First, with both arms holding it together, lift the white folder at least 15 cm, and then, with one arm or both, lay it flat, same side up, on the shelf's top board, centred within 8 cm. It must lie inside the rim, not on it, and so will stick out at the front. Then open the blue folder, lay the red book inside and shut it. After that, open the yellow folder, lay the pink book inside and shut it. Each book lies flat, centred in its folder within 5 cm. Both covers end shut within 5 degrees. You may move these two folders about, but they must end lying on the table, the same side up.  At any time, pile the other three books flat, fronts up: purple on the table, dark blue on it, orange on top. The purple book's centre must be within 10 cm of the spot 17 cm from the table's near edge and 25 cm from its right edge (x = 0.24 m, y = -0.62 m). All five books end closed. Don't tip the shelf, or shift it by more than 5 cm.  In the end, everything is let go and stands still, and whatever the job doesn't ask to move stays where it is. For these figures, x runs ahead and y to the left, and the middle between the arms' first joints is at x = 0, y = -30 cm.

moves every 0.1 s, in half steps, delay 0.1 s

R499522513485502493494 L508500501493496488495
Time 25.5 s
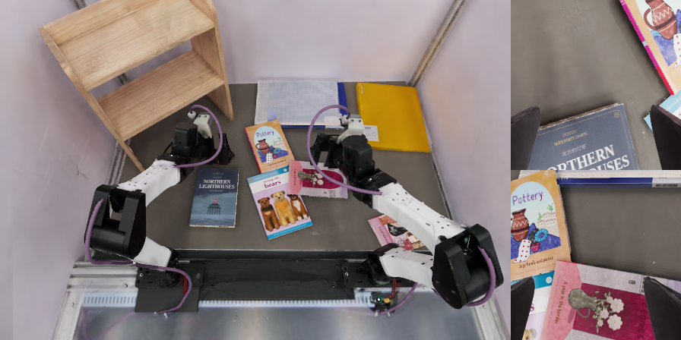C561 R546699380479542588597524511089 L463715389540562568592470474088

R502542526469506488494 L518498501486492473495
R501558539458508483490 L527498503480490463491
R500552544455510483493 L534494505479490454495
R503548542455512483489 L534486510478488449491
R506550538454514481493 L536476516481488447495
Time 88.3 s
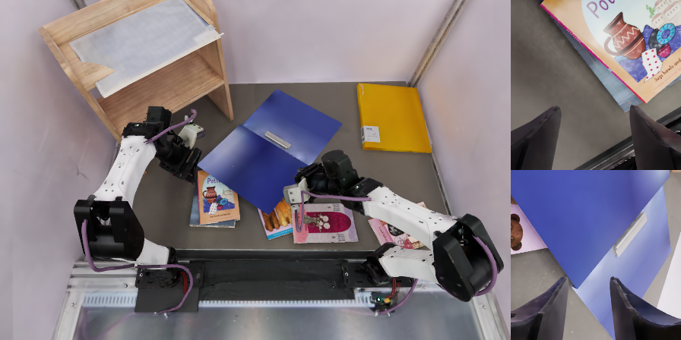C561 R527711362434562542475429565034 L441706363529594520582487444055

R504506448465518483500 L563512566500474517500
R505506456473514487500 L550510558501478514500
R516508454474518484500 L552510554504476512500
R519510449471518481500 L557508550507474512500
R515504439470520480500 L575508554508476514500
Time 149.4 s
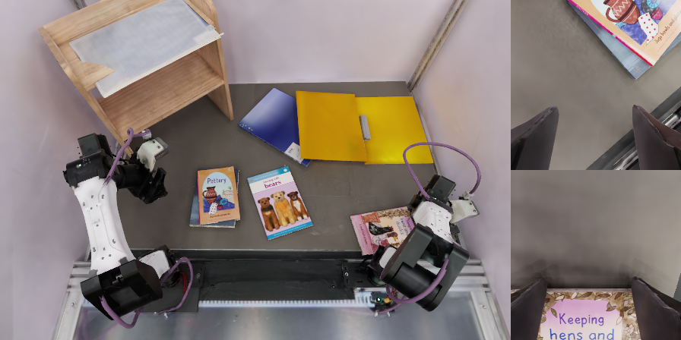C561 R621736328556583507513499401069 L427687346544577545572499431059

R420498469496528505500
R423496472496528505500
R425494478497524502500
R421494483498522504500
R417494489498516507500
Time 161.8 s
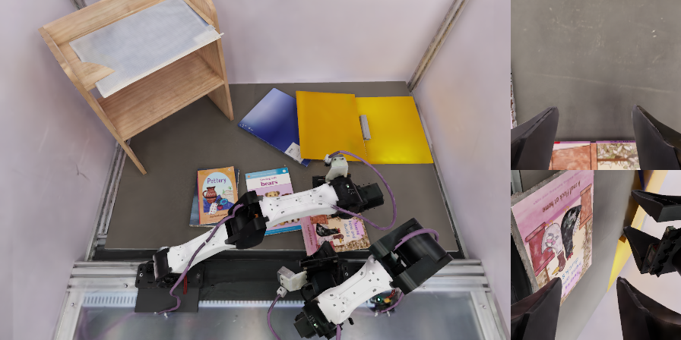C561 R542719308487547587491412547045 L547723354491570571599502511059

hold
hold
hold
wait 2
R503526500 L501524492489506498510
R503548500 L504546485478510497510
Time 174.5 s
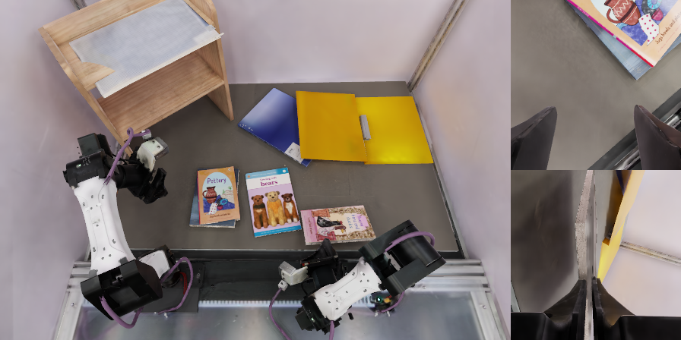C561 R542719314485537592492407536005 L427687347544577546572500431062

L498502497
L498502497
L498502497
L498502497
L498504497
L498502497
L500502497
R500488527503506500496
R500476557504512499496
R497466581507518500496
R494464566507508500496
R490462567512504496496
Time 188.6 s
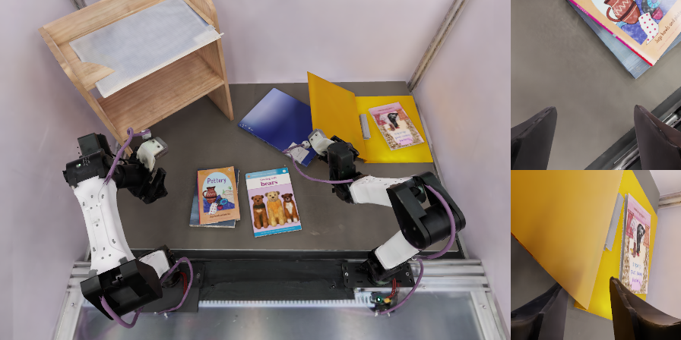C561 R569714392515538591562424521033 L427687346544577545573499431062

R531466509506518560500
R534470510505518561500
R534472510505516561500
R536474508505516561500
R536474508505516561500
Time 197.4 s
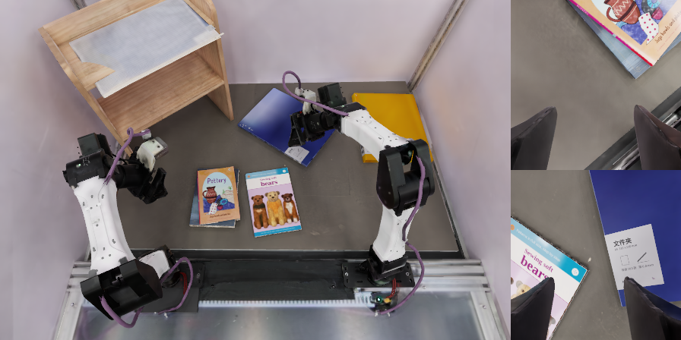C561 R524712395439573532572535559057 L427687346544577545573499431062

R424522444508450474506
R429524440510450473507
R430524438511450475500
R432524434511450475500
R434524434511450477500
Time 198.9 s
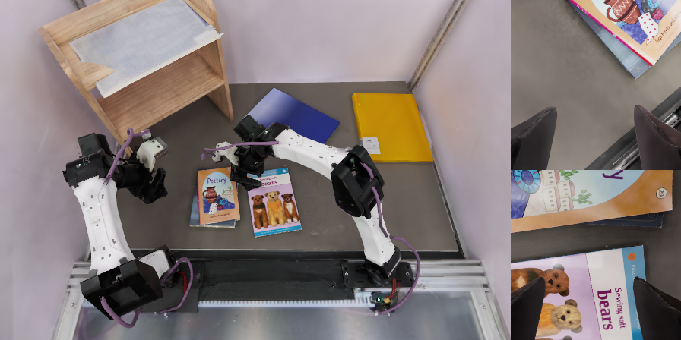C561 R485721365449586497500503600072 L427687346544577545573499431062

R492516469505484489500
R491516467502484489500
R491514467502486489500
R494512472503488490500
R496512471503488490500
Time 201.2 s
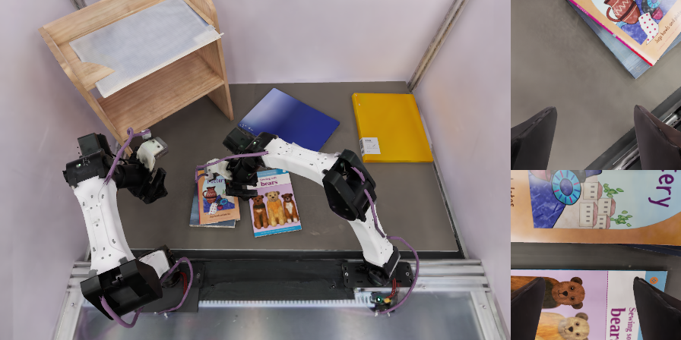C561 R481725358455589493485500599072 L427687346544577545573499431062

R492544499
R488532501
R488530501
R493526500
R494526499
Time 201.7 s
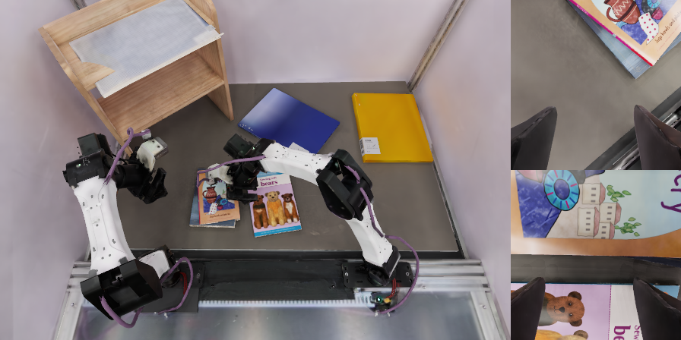C561 R481732358456589493485500599072 L427687346544577545573499431062

R494526499
R494528499
R496530498
R496526498
R496520498
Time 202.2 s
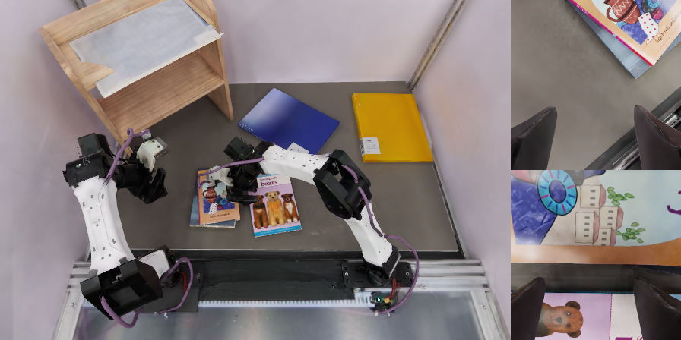C561 R481735358456589493485500599072 L427687346544577545573499431062

R494512499
R496512498
R498512497
R498512497
R498510497
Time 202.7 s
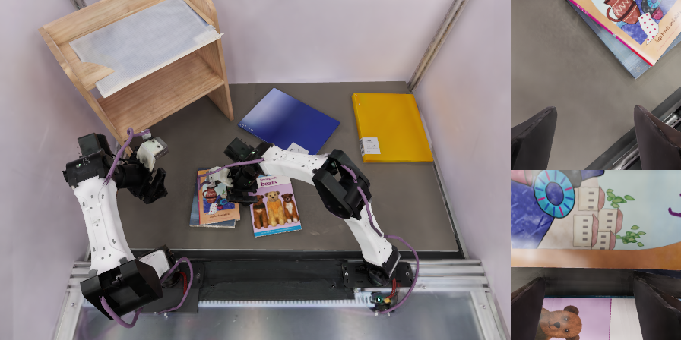C561 R481736358455589493485500599072 L427687346544577545573499431062

R498508497
R500508497
R502508496
R502508496
R504508495
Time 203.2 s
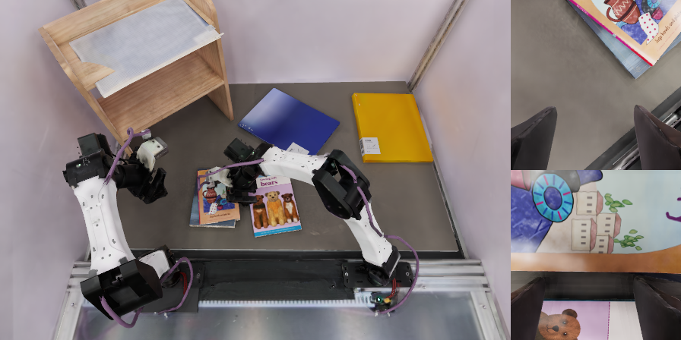C561 R480736358454589494485499599072 L427687346544577545573499431062

R504506495
R504506495
R504506495
R504506495
R505498496
R505488496
R523490501498502497500
R542490504
R566492509498506497500
R589492514498508497500
R602492517498510494500
R608492522498512494500
R610492526500514493500
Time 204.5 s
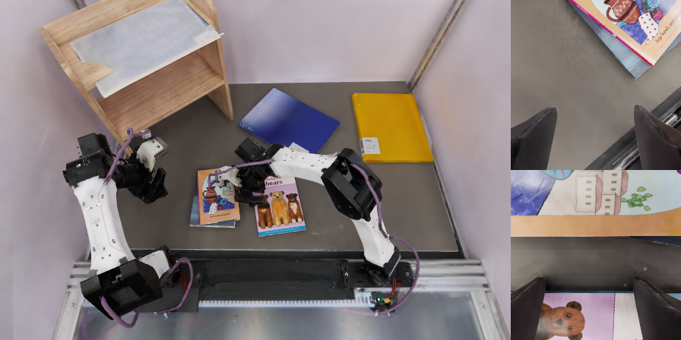C561 R488736358452587495488499599072 L427687346544577545573499431062

R610492526500514493500
R612492525501516492500
R612492525500516490500
R614494523500518490500
R611492523501520492500
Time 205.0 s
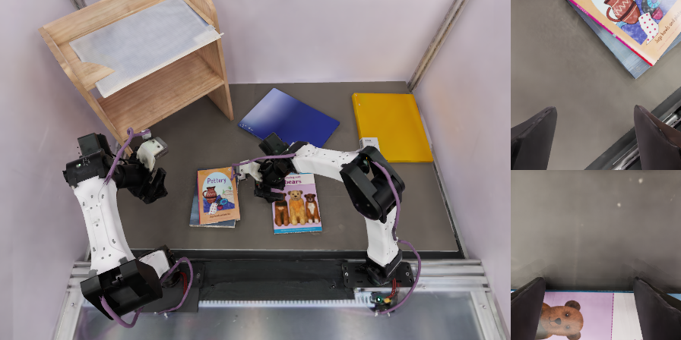C561 R503736361450587498496500600072 L427687346544577545573499431062

R613494519501522492500
R613494519500524490500
R612494517500526490500
R611494516500528490500
R613494512500530490500
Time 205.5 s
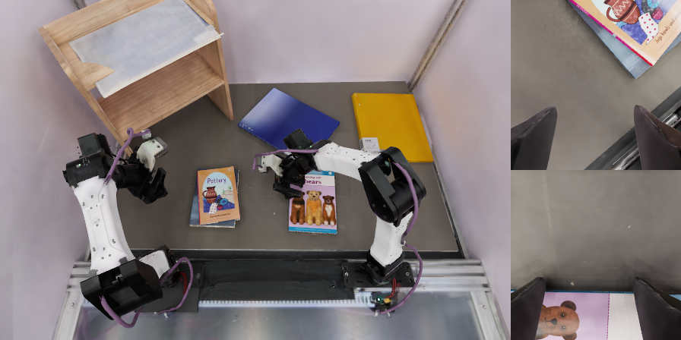C561 R519736365450587504509500600072 L427687346544577545573499431062

R614494511500532490500
R612494507499536491500
R611494506499538491500
R610494501497542492500
R608494498497544492500
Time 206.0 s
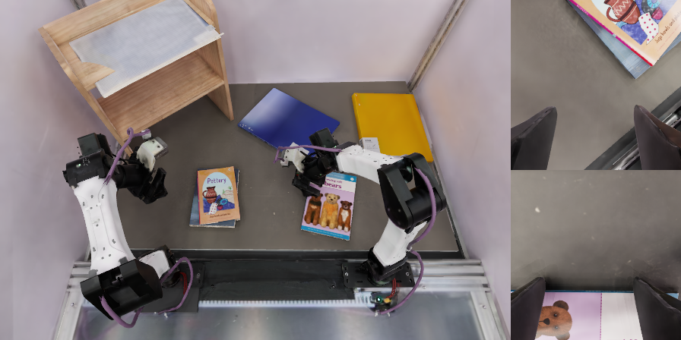C561 R536736367452587514527500596072 L427687346544577545573499431062

R608494495497546492500
R608494493496548491500
R604494493496552491500
R601496496495556494500
R579496489495544494500
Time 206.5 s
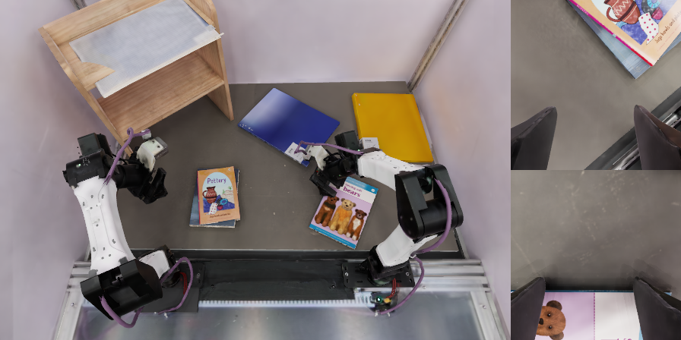C561 R553736366458587525551500586072 L427687346544577545573499431062

R559496486495530494500
R543496481495518494500
R537494480495512494500
R539496479495510494500
R536494478494508495500
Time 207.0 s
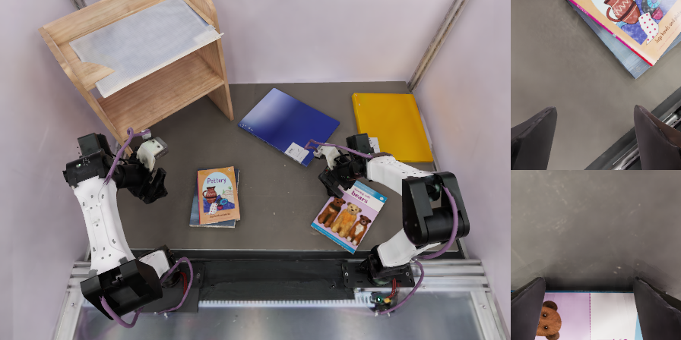C561 R559736366462587530561500579072 L427687346544577545573499431062

R523466488495506494500
R512438496495506494500
R502410506496506495500
R500410517500506497500
R478408507502500489500
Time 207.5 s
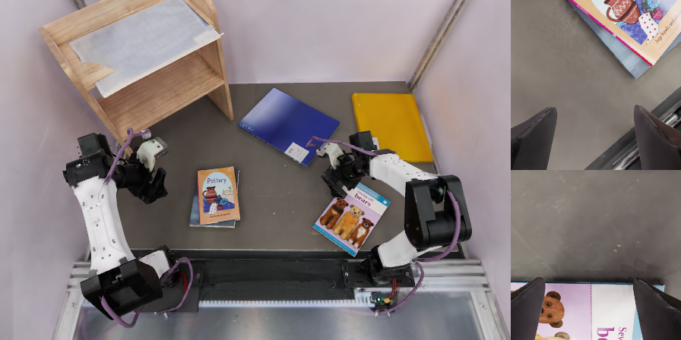C561 R561732364465590527564501577072 L427687346544577545573499431062

R459416485496494481500
R449420475492490476500
R448418473496490471500
R454426467497494465500
R466444468497496465500
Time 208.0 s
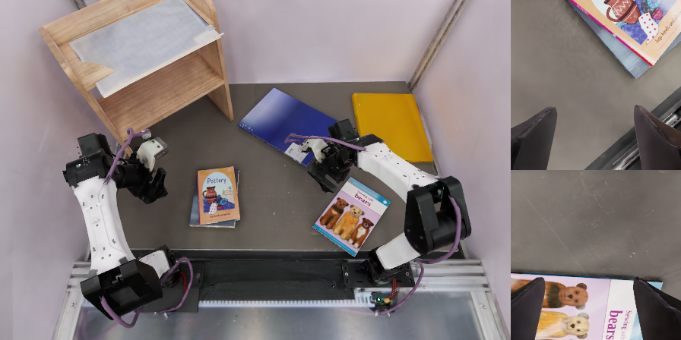C561 R550720362473594522556497583072 L427687346544577545573499431062

R467452462500496463500 L505518506498514504500
R467452462505496459500 L511536512497526510500
R476454471507498465500 L509540513495526511500
R467452472512494466500 L509550516495532514500
R470454470518494464500 L504552522497534517500
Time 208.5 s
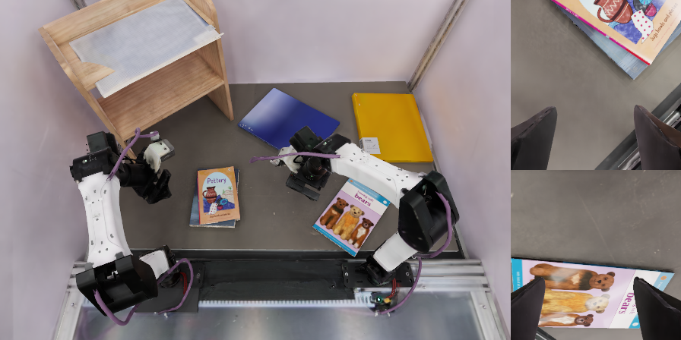C561 R539715354490598519545487588072 L429691347547579539566498425062

R478458477518496470500 L503542518499530516500
R470460472523492471500 L503550520499534518504
R470458472528492470500 L504552522500538520500
R478460484525494477500 L503544518499530516500
R467462475531490478500 L503550518497534517500
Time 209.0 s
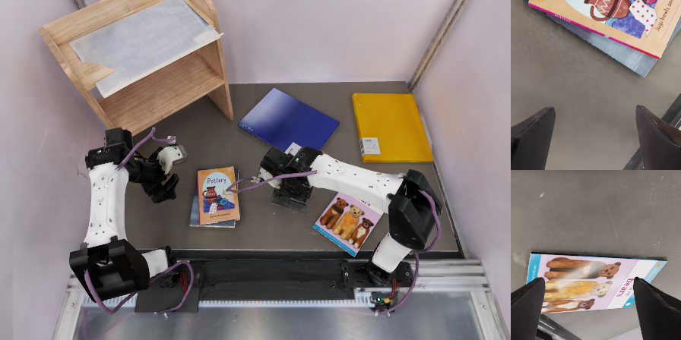C561 R529713345505596527531472591072 L432699350548583527549500413065

R469464475536490478500 L503552520499536518500
R458466466545484480496 L509562523497544520505
R445468456547478483500 L509570523495548521505
R467466479537490490500 L502552516499536518500
R471468484540490493500 L500548517500536517500
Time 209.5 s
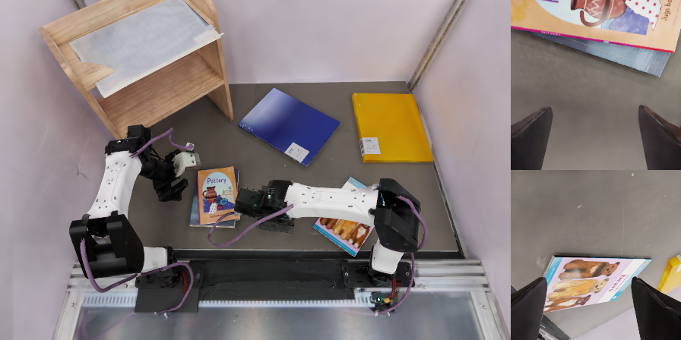C561 R519714334511589544512455588069 L435709354547588513528499404069

R466470480544488495500 L503550518500538517500
R471468484538490497500 L502544513499532516500
R463476470539484499500 L503550515497534517505
R462478471542484504500 L503550515497538517505
R469474481538488504500 L502544513496532515500
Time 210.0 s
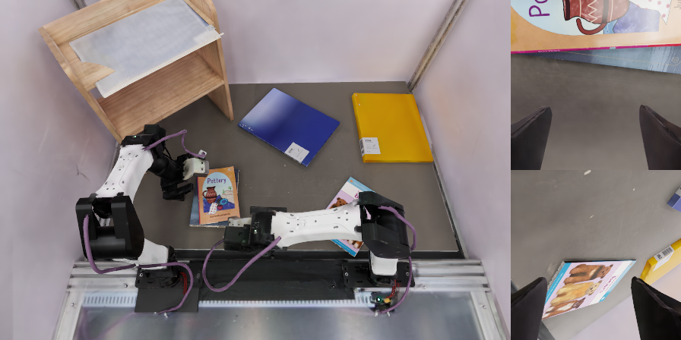C561 R513715326509580560500440580069 L437716357542591504509500400072

R465482469538484507500 L499530508497522512500
R469484475536486508500 L492510506501512509500
R471486477537486510500 L492500503502508506500
R473488477533486508500 L494500502502506506500
R478488484530490510500 L494500502501504504500
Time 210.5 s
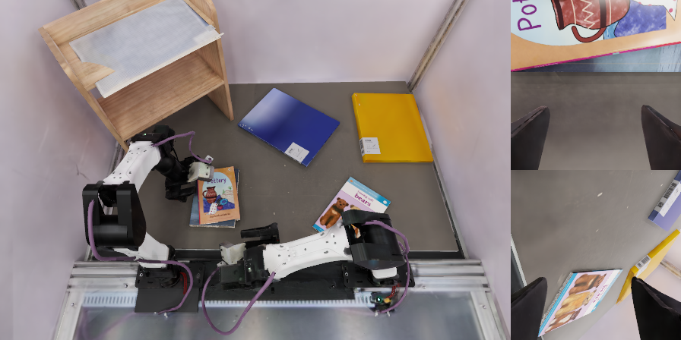C561 R506717316498570572490428569069 L438721358538592498498498400073

R482484493527492510500 L496500501
R485482496523494511500
R487480499521494509500
R486480501519496509500
R488480501518496507500
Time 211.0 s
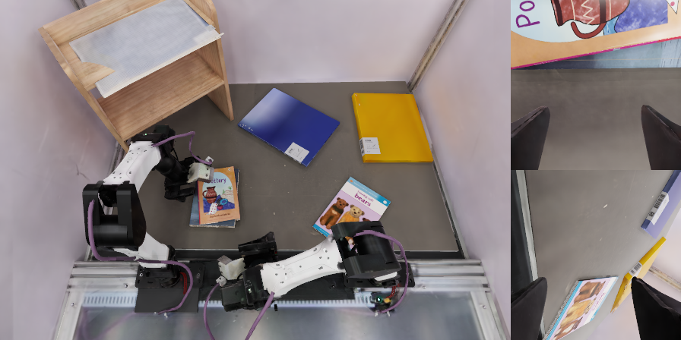C561 R504720312491563577488422562069 L437721358536593498497499400073

R487480499518496507500
R488478501518494507500
R491476504518496507500
R494474509516498505500
R495472514514500505500
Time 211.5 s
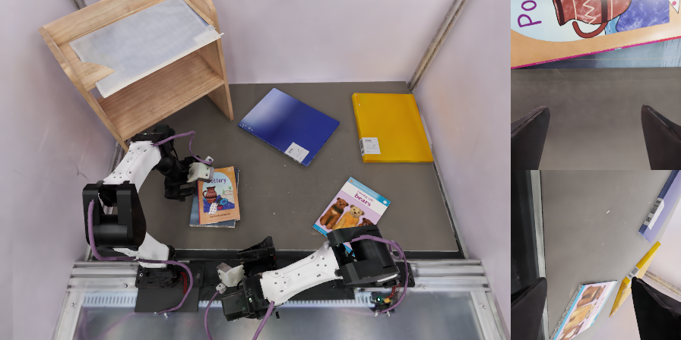C561 R502721309488560579487420559069 L437721359536593498497499400073

R495472514512500503500
R495472514511500505500
R495472514512500503500
R497474512510500503500
R497478510507500502500
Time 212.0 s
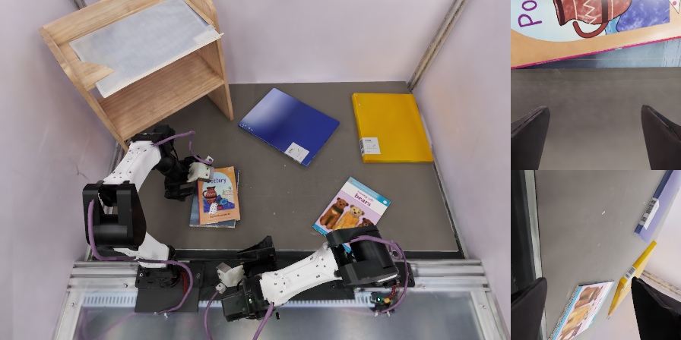C561 R502720310488557581488418556069 L437721359536593498497499400073

R498482507
R498486504
R497488502
R496490501
R496492501
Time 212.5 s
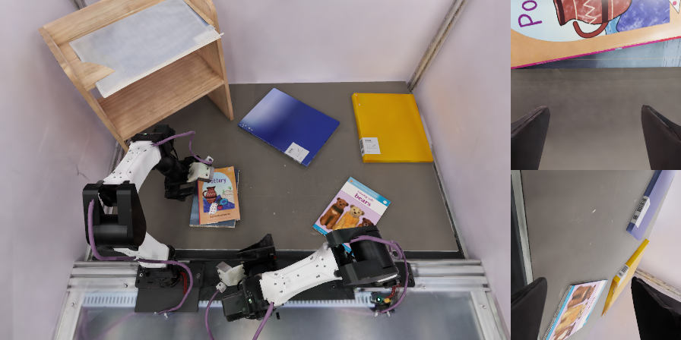C561 R502719311488555582487417554069 L437721359536593498497499400073

R497494500
R500496500
hold
hold
hold
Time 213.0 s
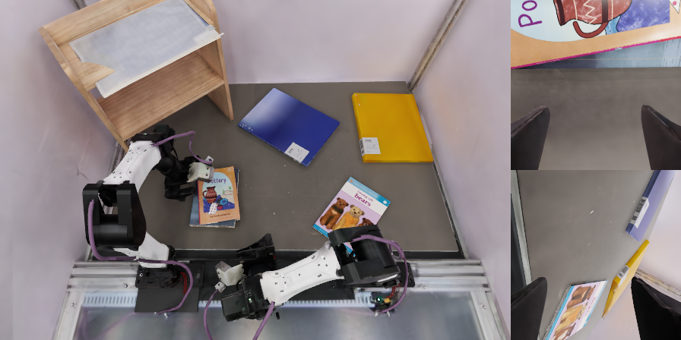C561 R502718311487555582488417554069 L437721359536593498497499400073

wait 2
L502522499
L500544497
L501544494
L500554490
L500550493
L500548490
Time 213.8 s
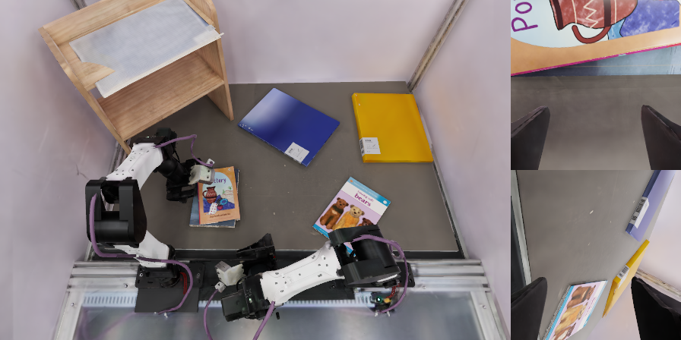C561 R502718311487555582488417554069 L437726359536593498497499400073

L500546490
L500538490
L500534493
L500528490
L499526488
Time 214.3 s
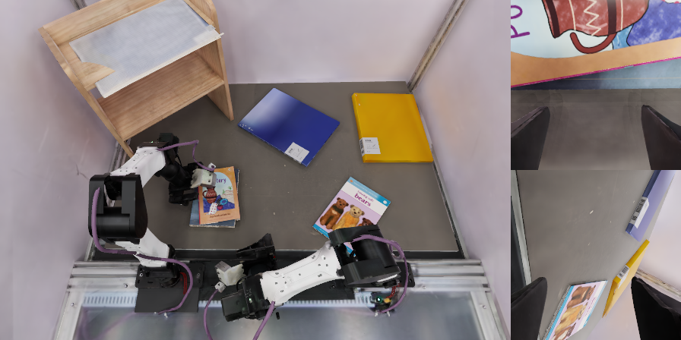C561 R502718311487555582488417554069 L438732359536593498497500400073

L499528486
L500530483
L500530483
L500524483
L499518486
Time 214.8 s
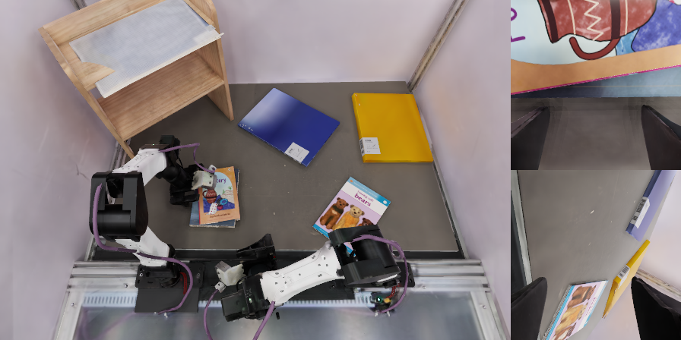C561 R502718311487556582488417555069 L438735360536593499497500400073

L501516484
L500514483
L499514481
L500514480
L500512483
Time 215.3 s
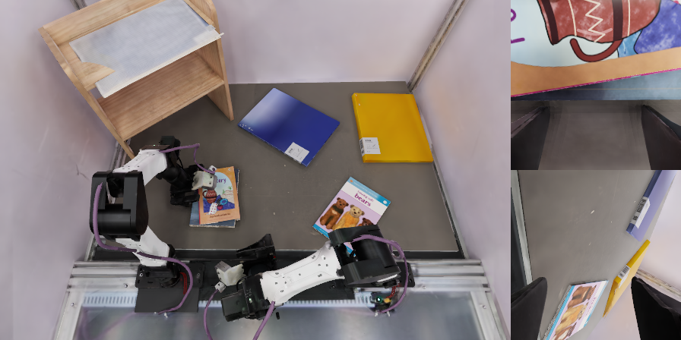C561 R502718311487556582488417555069 L438736359536593499497500400073

L500506490
L500506490
L500506490
L500506490
L500506490
L500506490
L500506490
L500506490
L500506490
L500506490
L500496490
L500484490
L515486489
L529486492497498500500
L553486491497496500500
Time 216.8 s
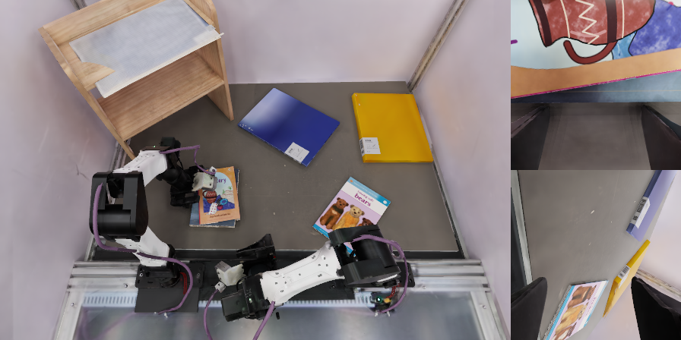C561 R502718311487556582488417555069 L439736359536593498496500400073

L569486492500492500500
L580488494500492497500
L585488495502490496500
L586488502502488496500
L588488505504488495500
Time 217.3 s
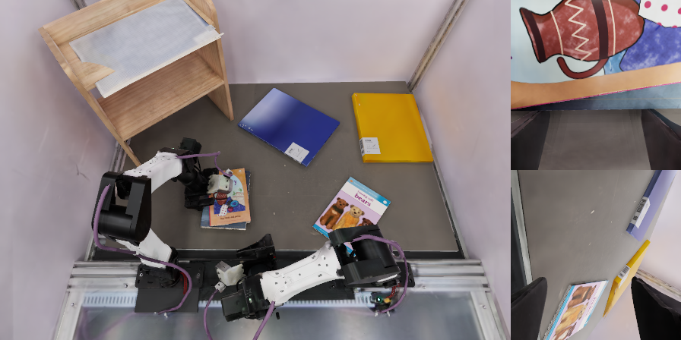C561 R502718311487556582488417555069 L450736356534594496496498400074

L590488508504488495500
L591488513504488492500
L593488519504490492500
L597488524504490492500
L603488526506494491500
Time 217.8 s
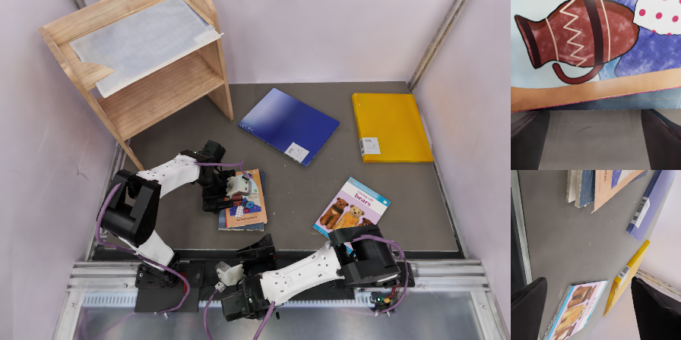C561 R502718311487556582488417555069 L464736354532595497499497400074

L606488526507494490500
L609486527506496488500
L609484527506496488500
L593486529506498488500
L573486526508496487500
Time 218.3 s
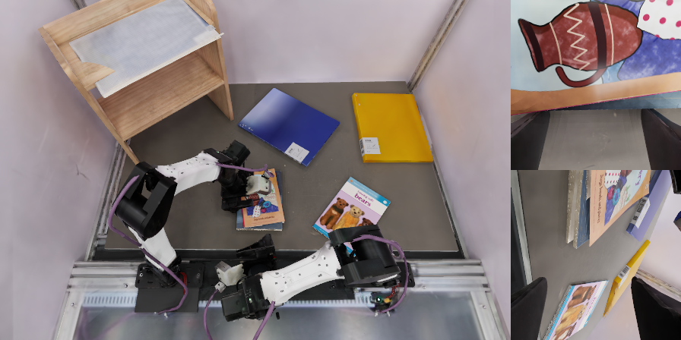C561 R502718311487556582488417555069 L479736354530595496499497400074

L558486525508496487500
L552486524508498487500
L555486524508498487500
L555486524508500487500
L533440525508500487500
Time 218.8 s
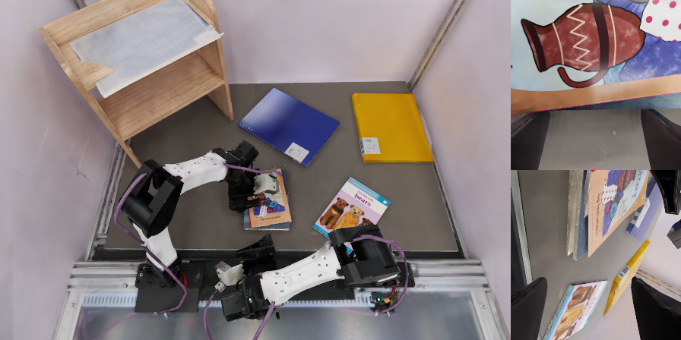C561 R502718311487556582488417555069 L483736354530595497501497400074

L513396525507500485500
L517388540507484490500
L517396550508468497500
L517422557507454502500
L511448556501444509500
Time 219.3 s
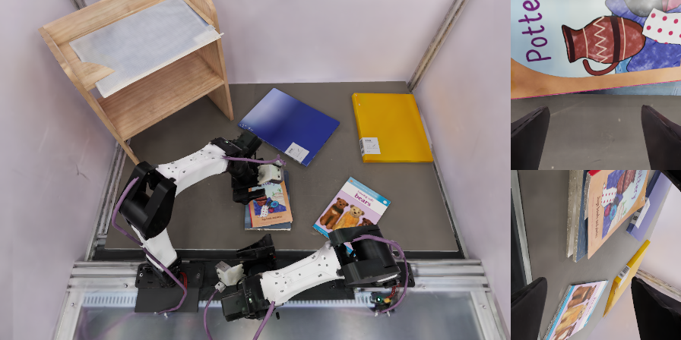C561 R502718311487556582488417555069 L487724358534594500506498400074

L510466557501438512500
L509472560502434513500
L510470562505432511495
L516466563509432509495
L519468563512432506495
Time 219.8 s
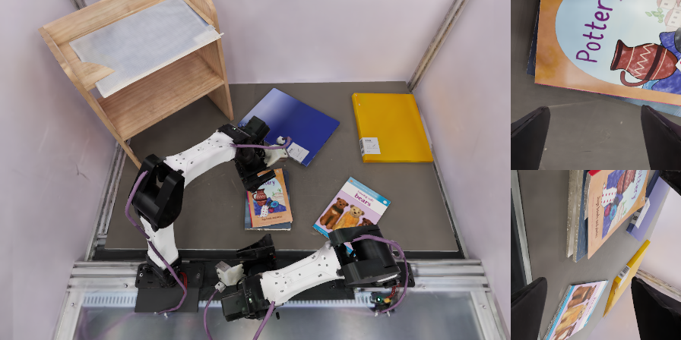C561 R502718311487556582488417555069 L490721366526596509538498408071

L522470561512434506500
L525472561512434503500
L526474563514434502500
L526474563516434501500
L526476563517434500500
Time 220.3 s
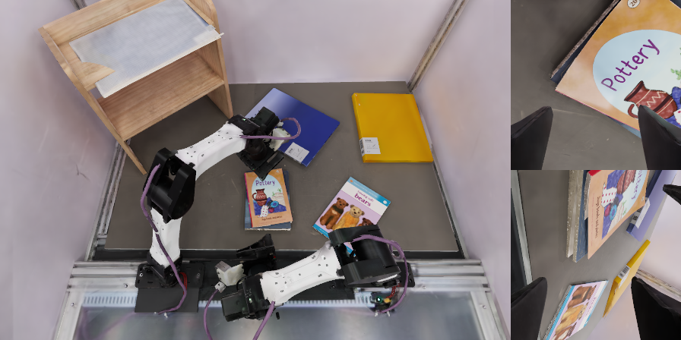C561 R502718311487556582488417555069 L494720375517597519571502430069

L527476564519434499495
L527478564520434497495
L527478564522434496495
L527480564522434493500
L524480564524436492500
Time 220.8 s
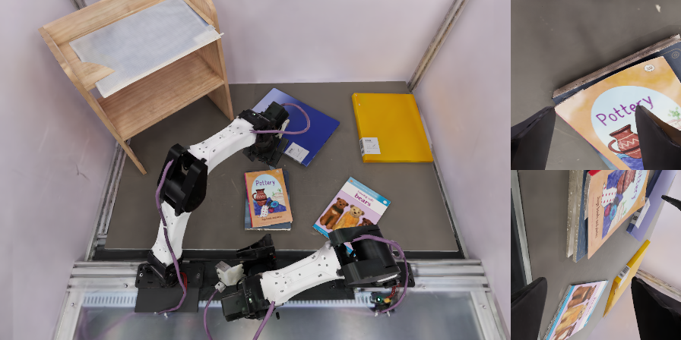C561 R502718311487556582488417555069 L499721383510595528589504455064

L522480561524442492500
L519480556522450493500
L518478551522458493500
L517476547521464495500
L513476545521468495500
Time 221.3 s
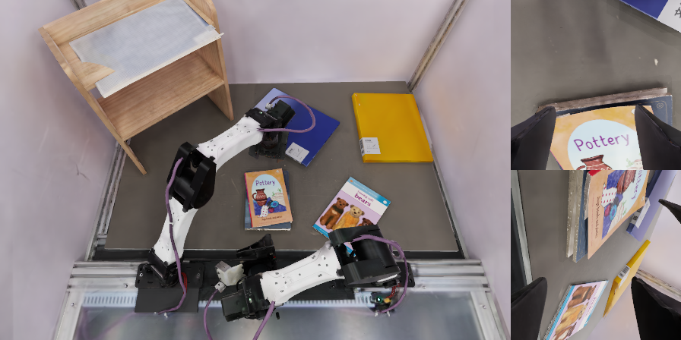C561 R502718311487556582488417555069 L503723388503594535598504482063

L513476545521472495500
L512478543521472495500
L512478543522476496500
L512474541520480497500
L513470538519486496500
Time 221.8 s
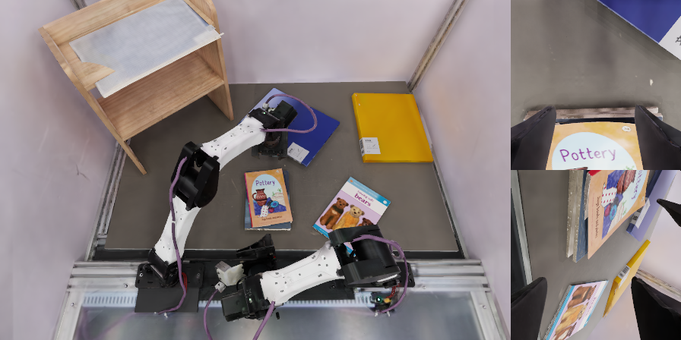C561 R502718311487556582488417555069 L504724390499593538600503495063

L512466536519490496500
L508466534518492497500
L506468532518494497500
L506468532518494497500
L506470528516494498500
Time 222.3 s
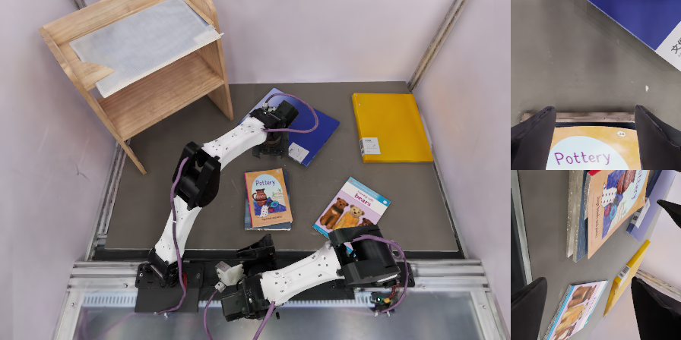C561 R502718311487556582488417555069 L504724392498592540600502498063

L504476522512496499500
L502484513507498500500
L501494504
hold
hold
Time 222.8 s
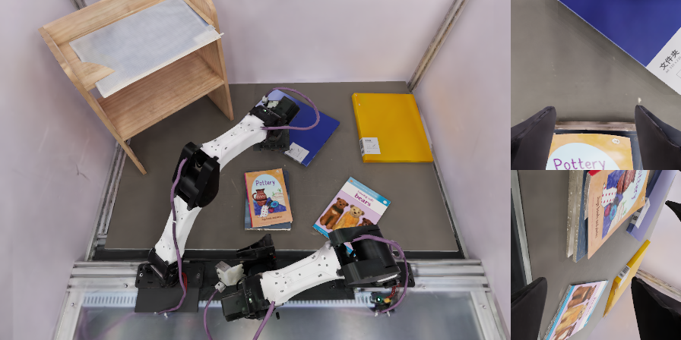C561 R502718311487556582488417555069 L505720395498589546600502501063

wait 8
R500526500 L489528491
R498546501 L481548484
R500550500 L478548484
R506562505 L485530493504502495500
R509562506502500493500 L496506508510502490500
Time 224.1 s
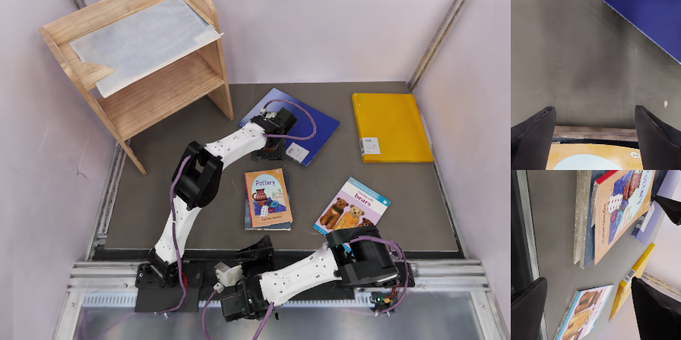C561 R500721310485556582491417555069 L501731391494591541600507500063

R508558507 L497500510510502490500
R507552510 L498500511509504491500
R508544514 L499500513507504492500
R508538514 L498500511505502494500
R508532511 L497500510504502495500
